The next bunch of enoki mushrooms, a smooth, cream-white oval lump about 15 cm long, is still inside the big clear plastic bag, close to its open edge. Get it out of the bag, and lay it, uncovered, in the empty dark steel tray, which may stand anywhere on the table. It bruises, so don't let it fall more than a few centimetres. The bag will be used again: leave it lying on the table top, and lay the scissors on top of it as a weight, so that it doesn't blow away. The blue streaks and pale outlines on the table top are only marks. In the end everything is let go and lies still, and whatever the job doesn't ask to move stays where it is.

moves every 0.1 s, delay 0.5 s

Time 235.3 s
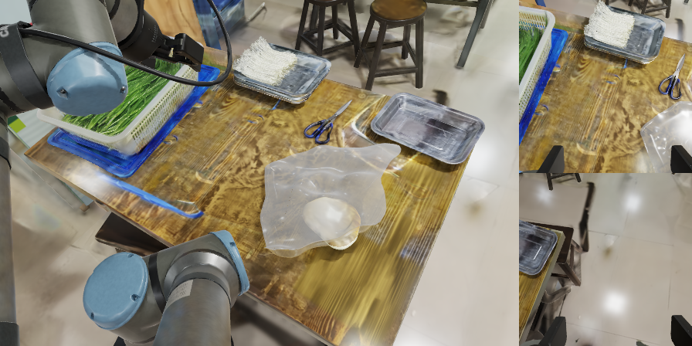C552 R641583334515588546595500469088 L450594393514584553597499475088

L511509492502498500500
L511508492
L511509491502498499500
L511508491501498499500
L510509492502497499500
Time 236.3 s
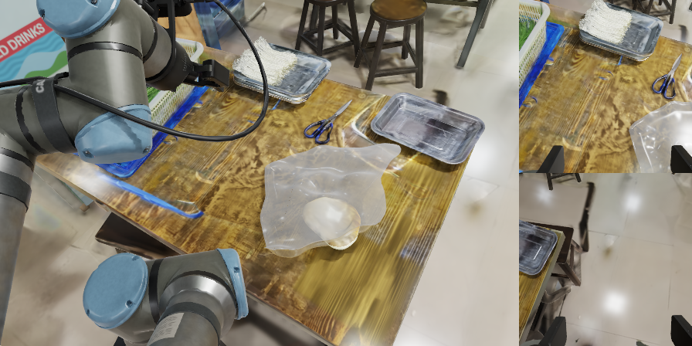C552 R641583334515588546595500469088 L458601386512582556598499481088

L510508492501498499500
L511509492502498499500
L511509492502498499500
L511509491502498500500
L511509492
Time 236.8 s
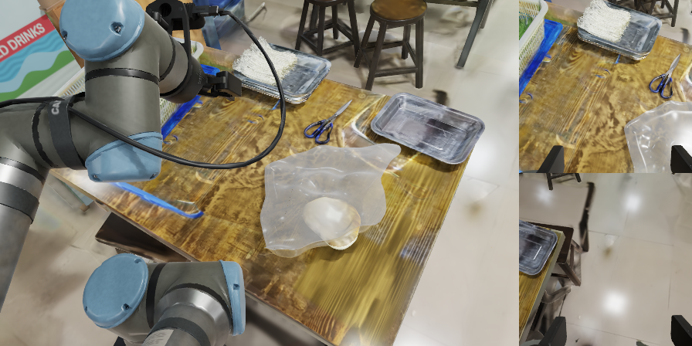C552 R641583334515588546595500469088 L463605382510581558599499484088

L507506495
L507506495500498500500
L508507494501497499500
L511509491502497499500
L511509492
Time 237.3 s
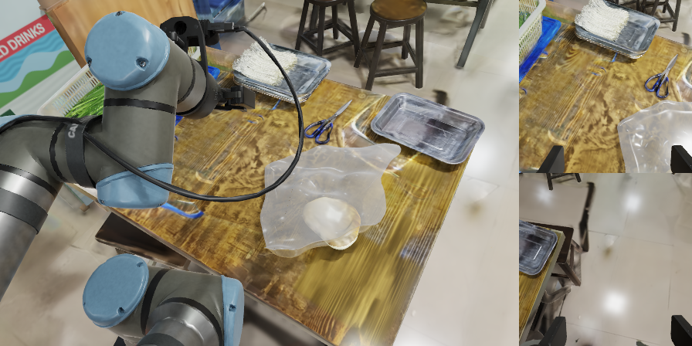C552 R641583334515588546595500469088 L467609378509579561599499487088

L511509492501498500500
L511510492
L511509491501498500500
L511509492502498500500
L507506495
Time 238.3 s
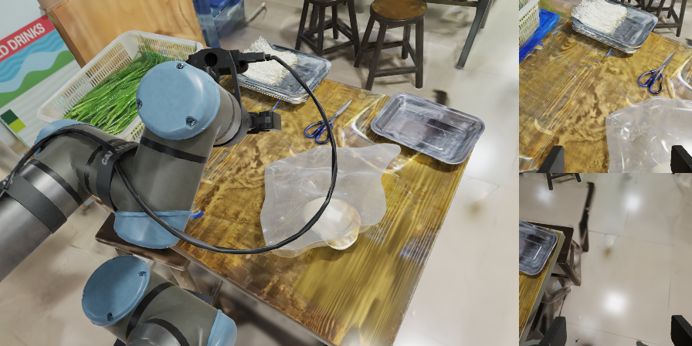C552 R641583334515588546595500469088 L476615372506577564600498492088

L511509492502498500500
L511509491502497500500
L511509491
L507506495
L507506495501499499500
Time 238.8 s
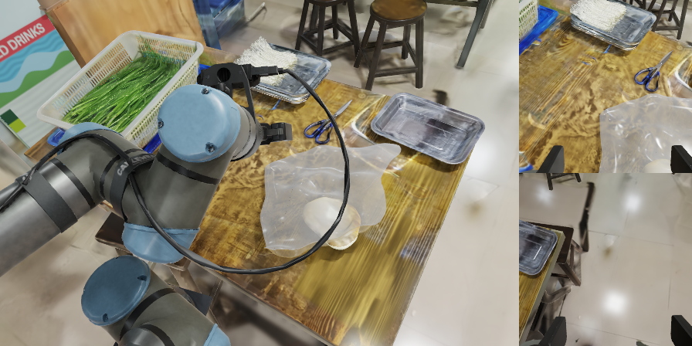C552 R641583334515588546595500469088 L480619368505576565600497495088

L508507494501498499500
L511510491502498499500
L511509492501498500500
L511509492502498500500
L511508492
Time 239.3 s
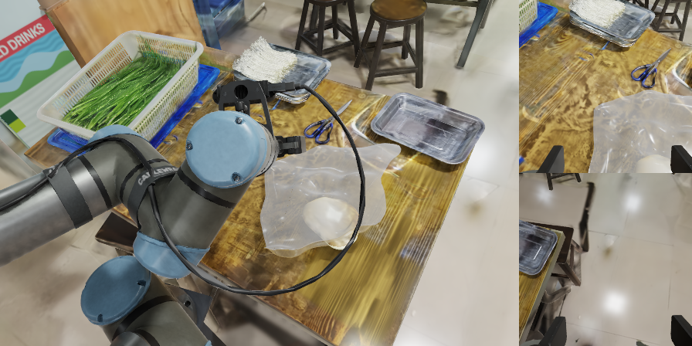C552 R641583334515588546595500469088 L484623365504574567600497498088

L511508492502498499500
L511509492
L508506494501498500500
L507506494501498500500
L508506494
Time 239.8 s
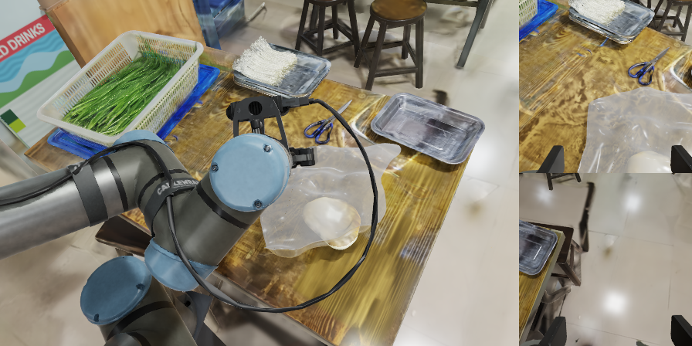C552 R641583334515588546595500469088 L489627361502573569600496501088

L511508492501498499500
L512509492
L512508492502498500500
L511508492502498500500
L511508492502497499500
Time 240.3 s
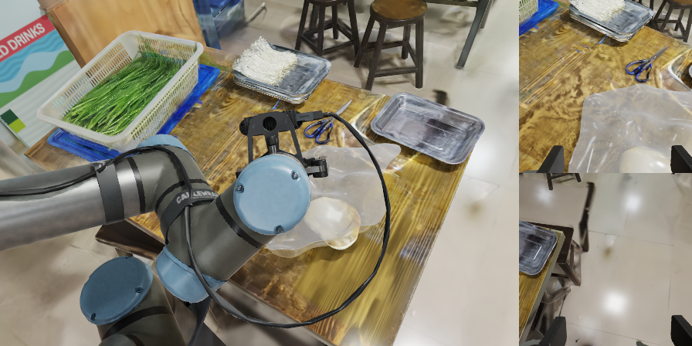C552 R641583334515588546595500469088 L493630358500571570600496504088

L511508492
L508506494
L508505494501499500500
L509506494
L511508492502498500500
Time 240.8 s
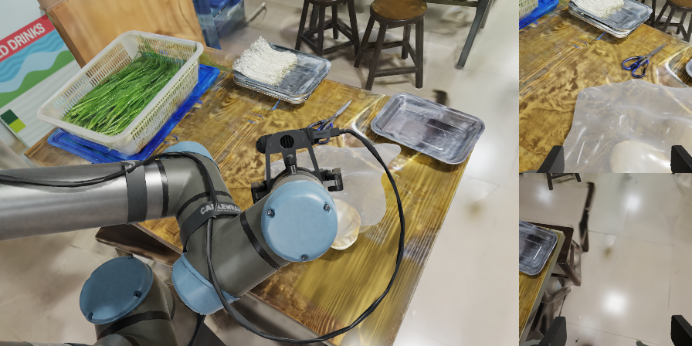C552 R641583334515588546595500469088 L498634354499570572600495507088

L511508492502498500500
L511508491502497500500
L512508492
L512509492501498499500
L511509492501498499500
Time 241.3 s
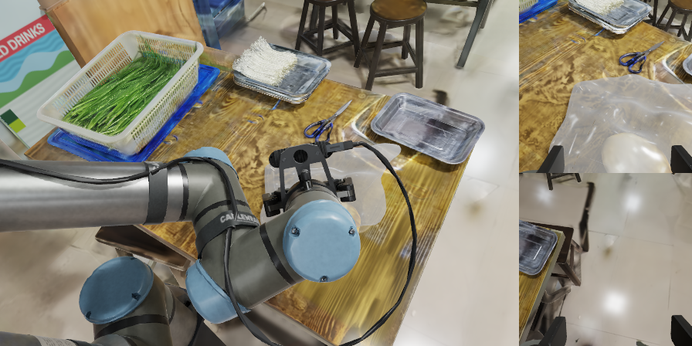C552 R641583334515588546595500469088 L502637351497569573599494509088

L508505494
L508505494501499500500
L509506494501499500500
L511509492502498500500
L511508492502498499500
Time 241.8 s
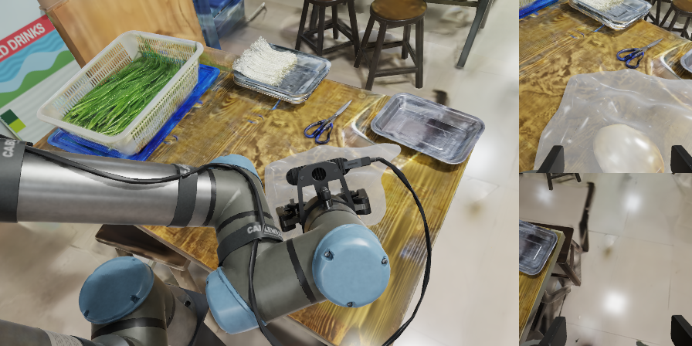C552 R641583334515588546595500469088 L506641347495567574599493512088

L511509491502498499500
L511509491501498500500
L511509492501498500500
L511508492501498500500
L508505495
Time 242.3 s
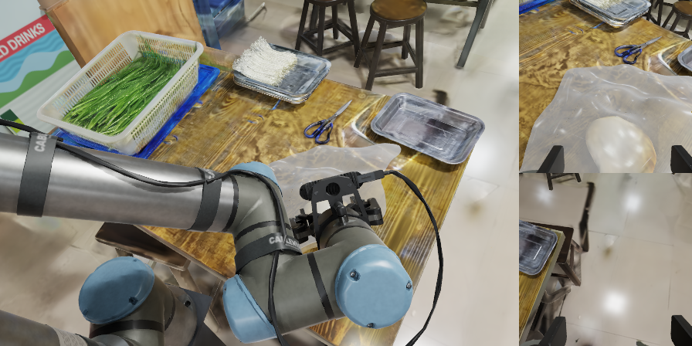C552 R641583334515588546595500469088 L510644344494566575599493515088

L507507496501499500500
L505510496501499500500
L507514495
L507514495501498499500
L508514495
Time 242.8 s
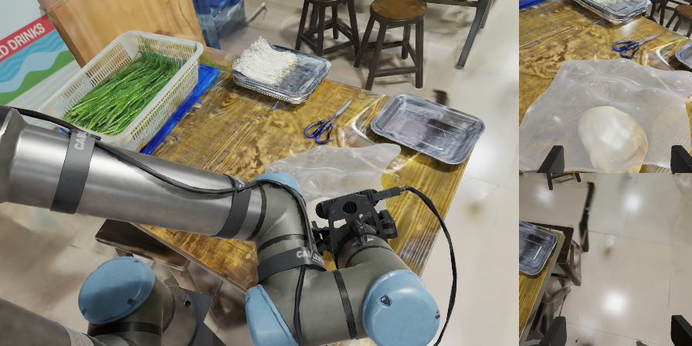C552 R641583334515588546595500469088 L515648340492564576598492517088

L508514494
L507513495501499500500
L505509497
L503508499
L501510499
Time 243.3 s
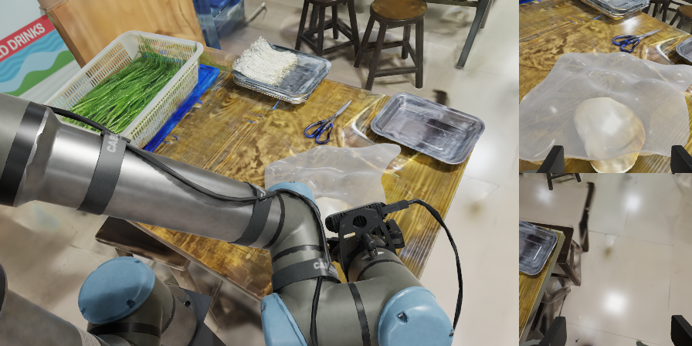C552 R641583334515588546595500469088 L518654338490563577598491520088

L501512499
L500511499
L501510500
L500509500
L501508500
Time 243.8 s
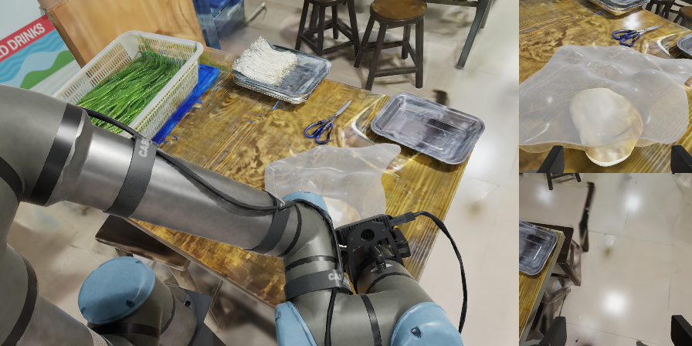C552 R641583334515588546595500469088 L520659336490562577597490521088

L500507500
L500507500
L500506500
L500506500
L500505500
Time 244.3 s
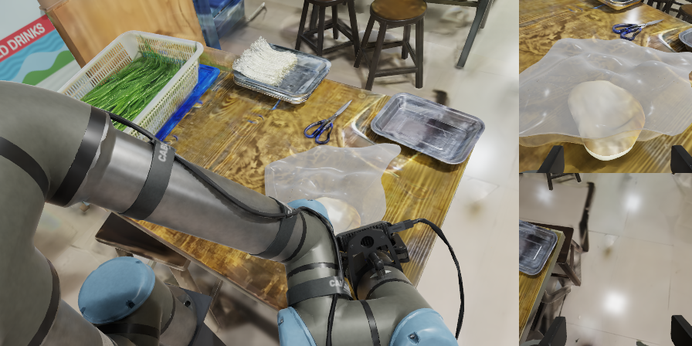C552 R641583334515588546595500469088 L520663336490562577597490521088

L500505500
L500504500
L500504500
L500503500
L500503500
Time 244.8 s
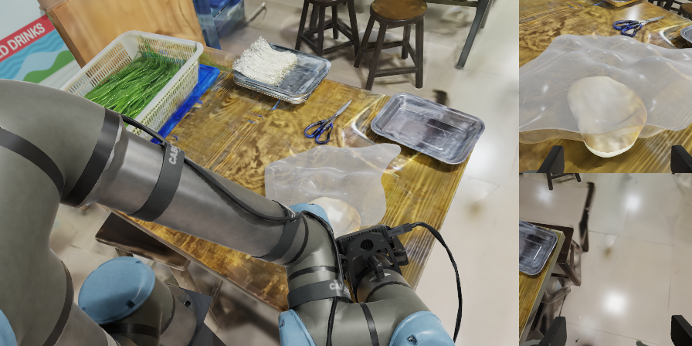C552 R641583334515588546595500469088 L520666336490562577597490521088

L500503500
L500504500
L501504500
L500503500
L500503500
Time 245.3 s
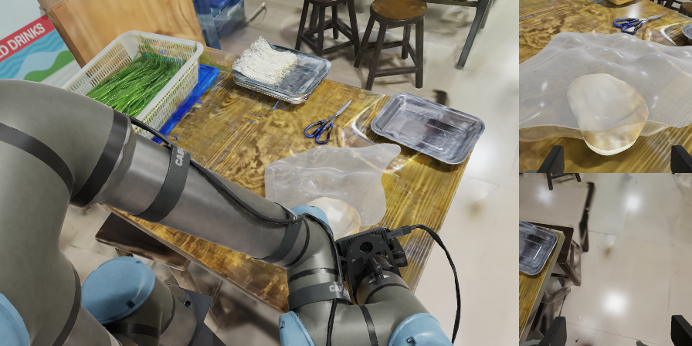C552 R641583334515588546595500469088 L520667336490562577597490521088

L500503500
L501503500
L500503500
L500502500
hold
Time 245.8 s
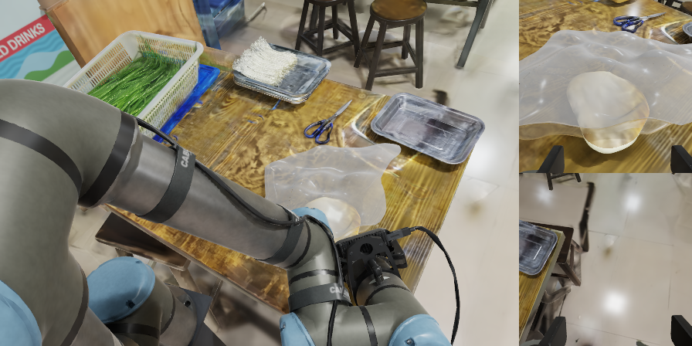C552 R641583334515588546595500469088 L520669336490562577597490521088

hold
hold
L500505504
L499508508
L498511512
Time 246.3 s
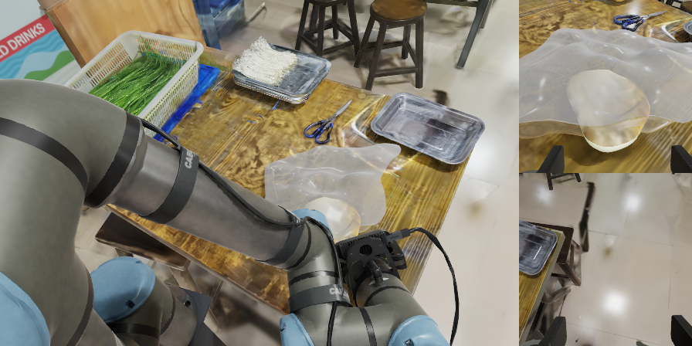C552 R641583334515588546595500469088 L520670336490562577597490521088

L498509511
L498510511
L497510511
L497511511
L498509510
L498509509
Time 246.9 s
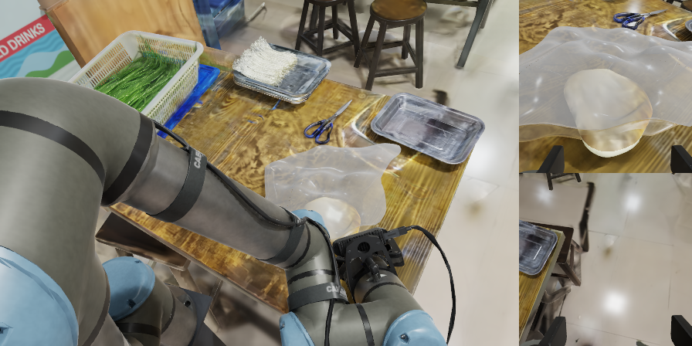C552 R641583334515588546595500469088 L520672339490562577597490521088

L498508509
L498508508
L499506508
L499506507500499500500
L499505506
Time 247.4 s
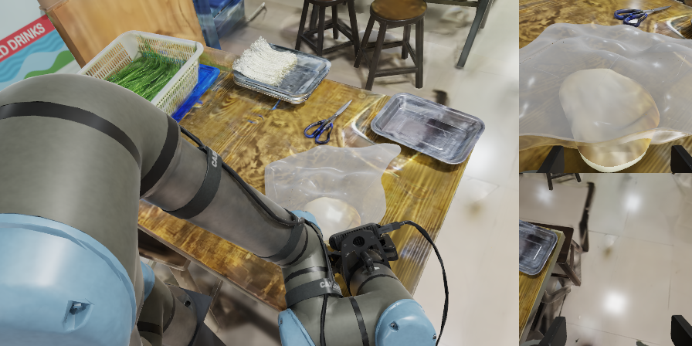C552 R641583334515588546595500469088 L519677344490562577597490521088

L499504504
L500503504
L499504504
L499504504
L499504504
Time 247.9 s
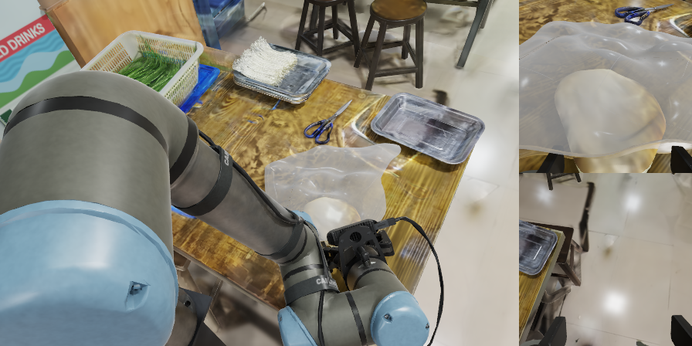C552 R641583334515588546595500469088 L518680347489562577597490521088

L499503503
L499503503
L499503502
L499503502
L499503502
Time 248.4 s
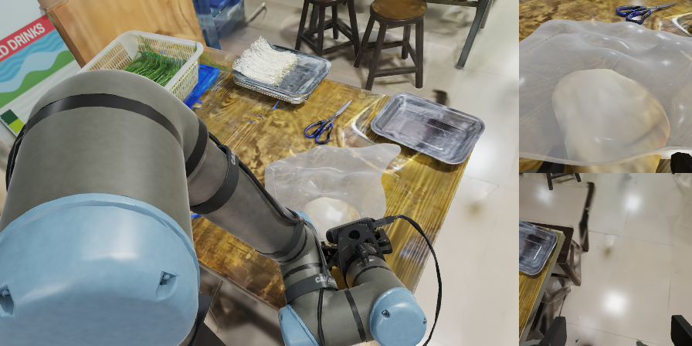C552 R641583334515588546595500469088 L518681349489562577597490522088

L499502502
L500502502
L500502502
L500503502
L500502503
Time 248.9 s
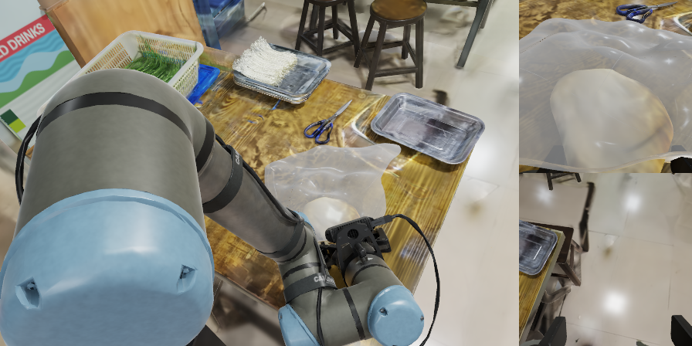C552 R641583334515588546595500469088 L518682350489562577597490522088

L499502502
L499502502
L499503502
L500502502
hold
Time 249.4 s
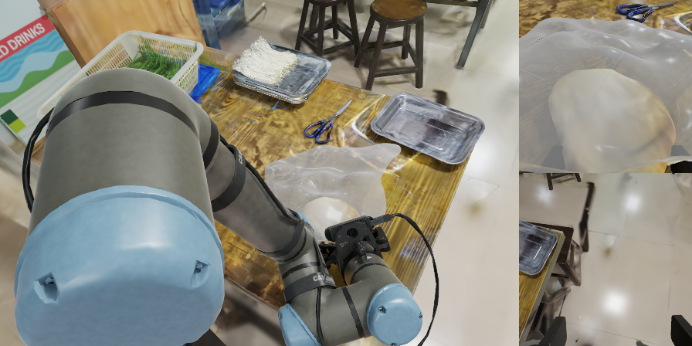C552 R641583334515588546595500469088 L518683351489562577597490522088

hold
hold
hold
L500499500500500500484
L500498500500500500484
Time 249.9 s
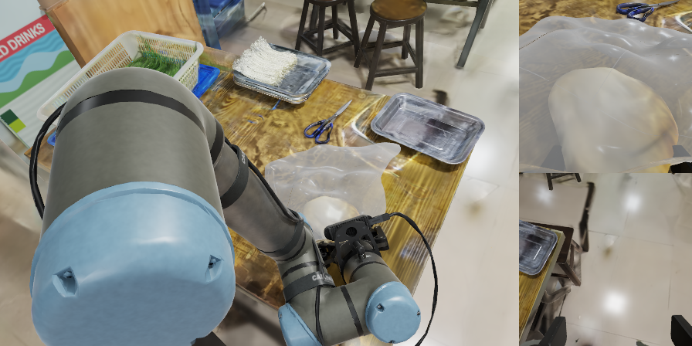C552 R641583334515588546595500469088 L518684352489562577597490522088

L500498500500500500485
L500499500500500500492
L500499500500500500492
L500499500500500500492
L501498495
L503498491
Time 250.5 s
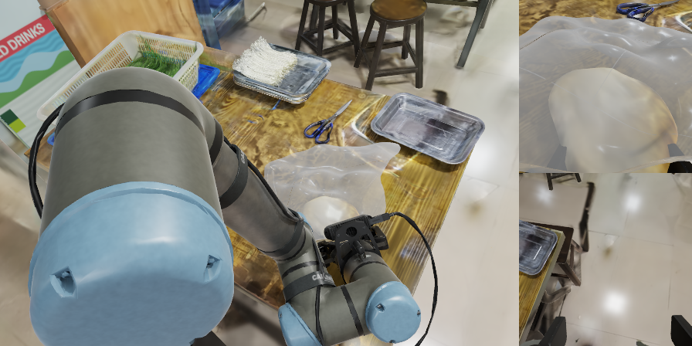C552 R641583334515588546595500469088 L518684352489562577597490522080

L504498487
L503498489
L502498490
L502498492
L502498492
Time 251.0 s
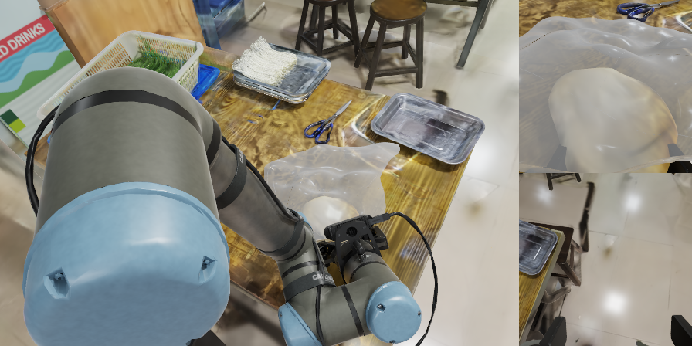C552 R641583334515588546595500469088 L517684352489562577597491522080

L502498493
L502498493
L502498494
L502498495
L502498496
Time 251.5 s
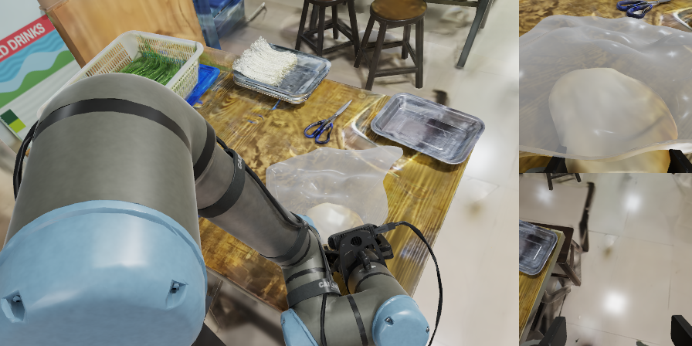C552 R641583334515588546595500469088 L519683346489563577597491522080

L501498496
L501499496
L501499496
L501499496500499499490
L501499497
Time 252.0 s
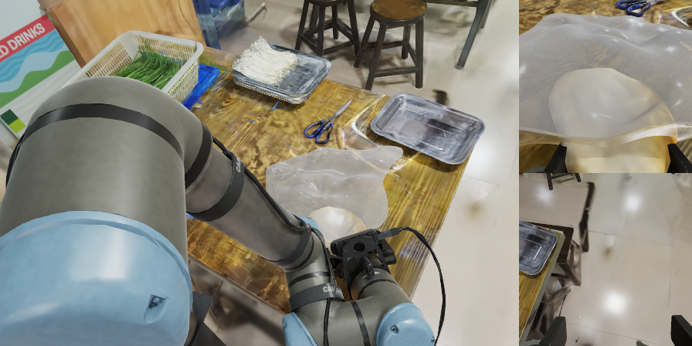C552 R641583334515588546595500469088 L519683344489563577597491522080

L501499497
L501499497
L501499497
L501499497
L501499497
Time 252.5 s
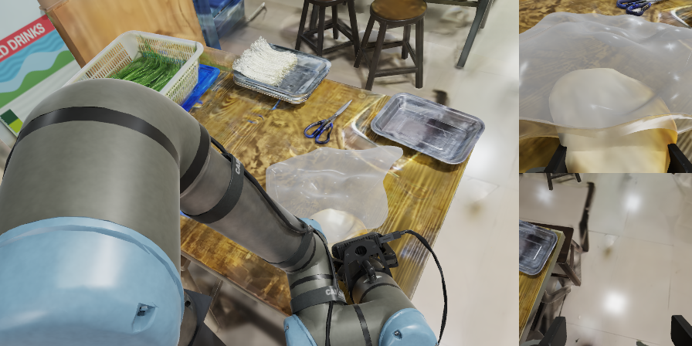C552 R641583334515588546595500469088 L520682342489563577597490522080

L501499497
L501499497
L501499497
L501499497
L501499497
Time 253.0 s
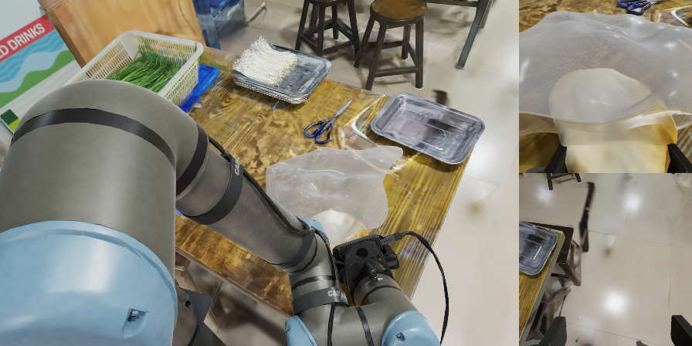C552 R641583334515588546595500469088 L520682341488563577597490523080

L501500498
hold
hold
hold
hold
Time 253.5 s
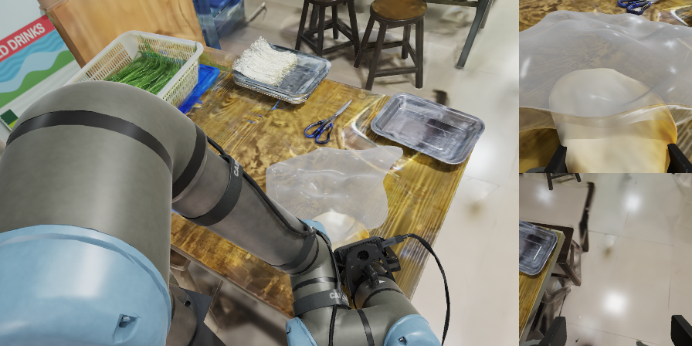C552 R641583334515588546595500469088 L520682339488563577597490523080

L501503499494501499514
L501505498489501498508
L501506497486502497508
L500503498491501498500
L500503498492501498500
L500503498492501498500
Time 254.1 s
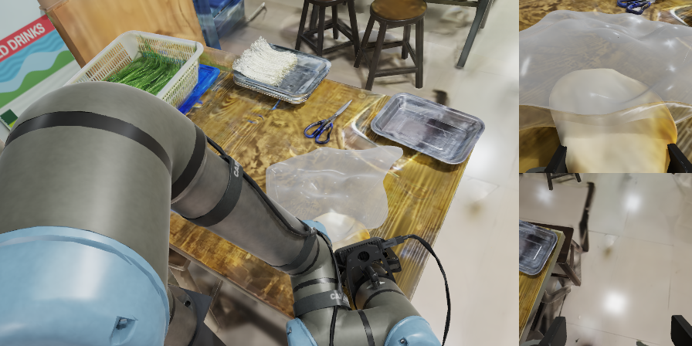C552 R641583334515588546595500469088 L520682339489563577597490522079

L500505498491501498500
L500504498492501498500
L500503499493500498500
L500503499492501498500
L500503499492501498500
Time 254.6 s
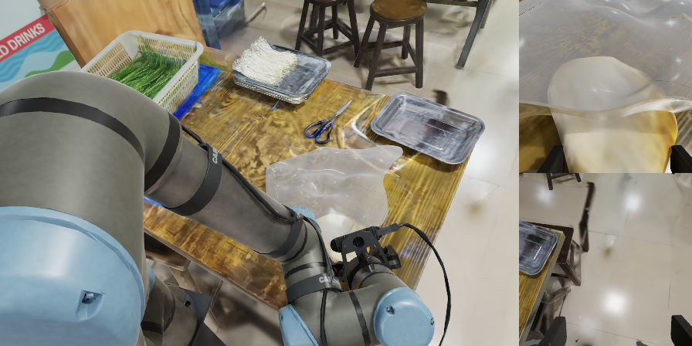C552 R641583334515588546595500469088 L521684338492575566597490522087

L500503498492501498500
L500502498493501498500
L500503499493501499500
L499502499494501499500
L499502499488501497500
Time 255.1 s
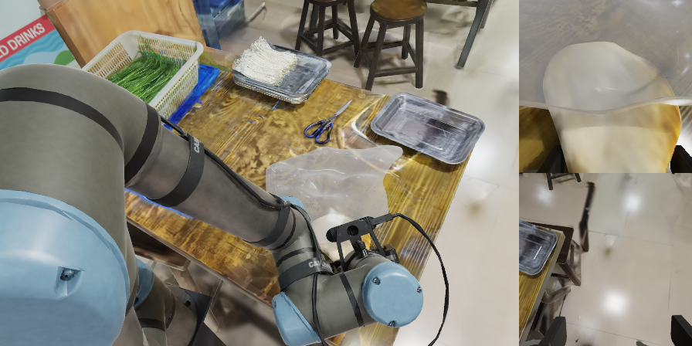C552 R641583334515588546595500469088 L521686337496583555597490522087

L499501499483502496500
L500500501478502495500
L499499500478502495500
L499498501478502495500
L499499500479502495500
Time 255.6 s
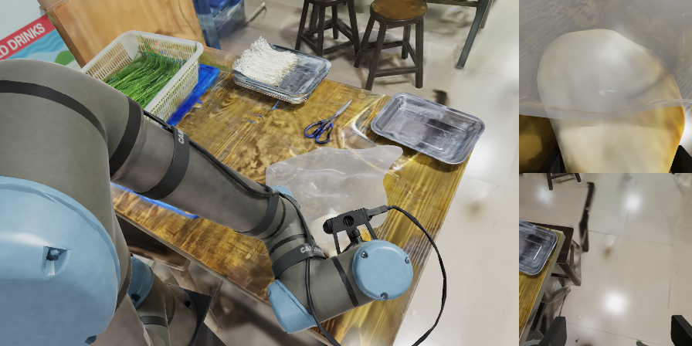C552 R641583334515588546595500469088 L522687336499589545597490522087

L500499501487502497500
L500499500495501499500
hold
hold
hold
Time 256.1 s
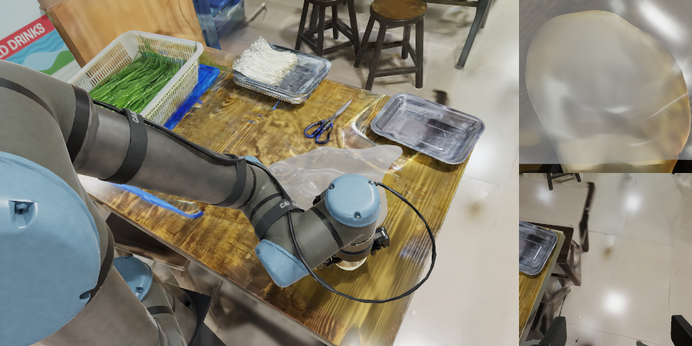C552 R641583334515588546595500469088 L522687336506598517597490522087

hold
L499499501500500500479
L499498501500500500479
L500498500500500500480
L500499499499500500489
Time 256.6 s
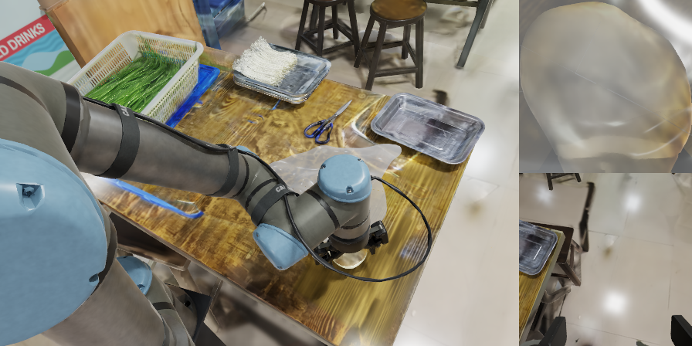C552 R641583334515588546595500469088 L522687336508599506597490521087

L500500500500500500489
L500500500500500500489
hold
hold
hold
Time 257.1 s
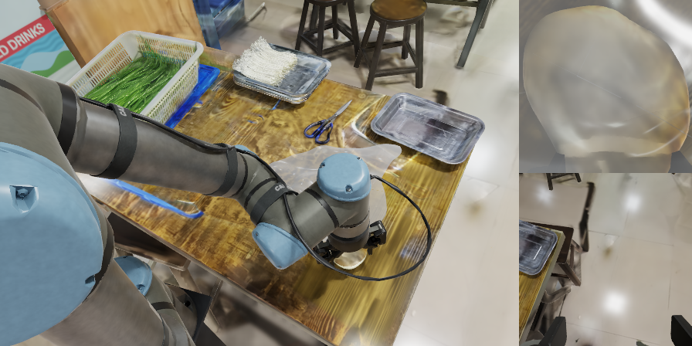C552 R641583334515588546595500469088 L521686336508599506597491521078

L501494491496500499490
L502487483493500499490
L503480475489500498490
L503479474489500498490
L504477469485500498490
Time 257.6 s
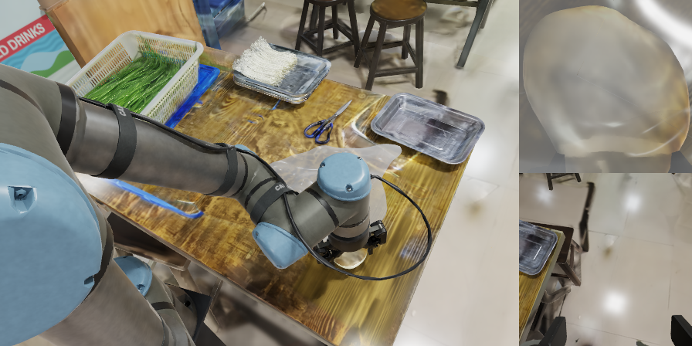C552 R641583334515588546595500469088 L521686336508599506597490521078

L504475466484500498490
L505467468485500498490
L504460470489500498490
L505451481493500499490
L506448487496500499490
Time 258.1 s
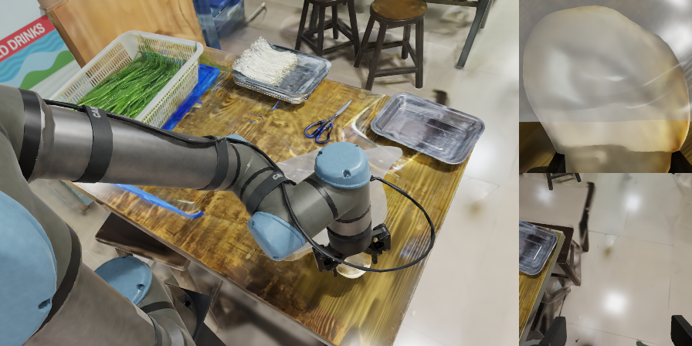C552 R641583334515588546595500469088 L522681328510599494597492523078

L509445502500500500490
L510445511503500500490
L511444518505500501490
L511444518505500500490
L512443518505500500490
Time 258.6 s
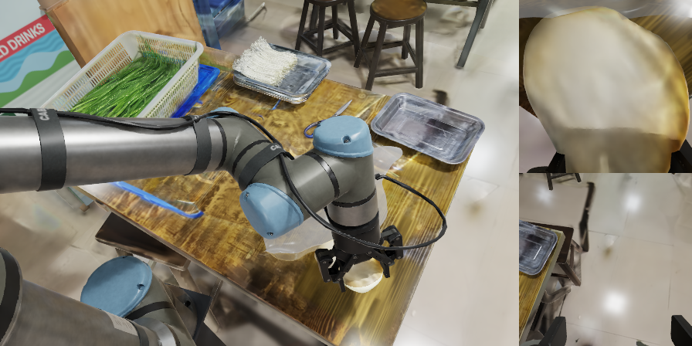C552 R641583334515588546595500469088 L524663314512596473597495524078

L511443518505500500490
L507463512504500500490
L503485505
hold
hold
